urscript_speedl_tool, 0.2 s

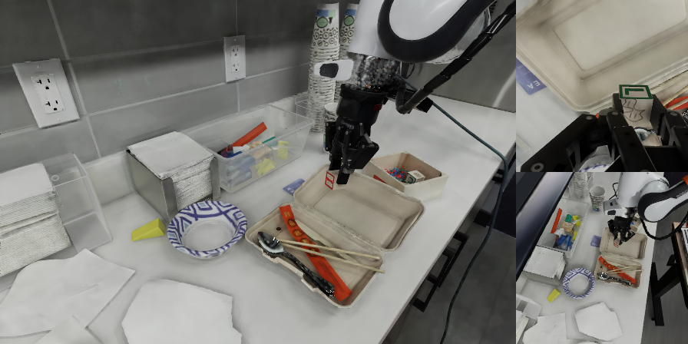R 160 309 475, -14 98 -12, 30 -8 -95, 29. Camera 431, 0 54 84, 100 -1 0

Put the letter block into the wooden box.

speedl(in_tool([0.100, -0.050, -0.021, 0.07, 0.05, 0.69]), a=5)
rq_move(255)
